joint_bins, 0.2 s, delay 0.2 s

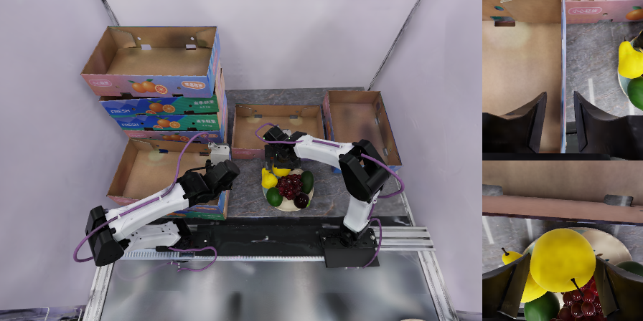R joints 40 106 69 -39 14 38, 289 -84 52, 35 -1 -94, 0 -100 1, 85. L joints -57 58 45 -42 -36 -39, 199 146 162, 74 -8 -67, -11 -99 0, 36. Camera -180 47 955, 49 3 -87, -1 -100 -5

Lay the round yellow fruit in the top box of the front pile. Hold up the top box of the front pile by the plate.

128 128 128 128 127 128 136 128 127 127 130 128 129 0
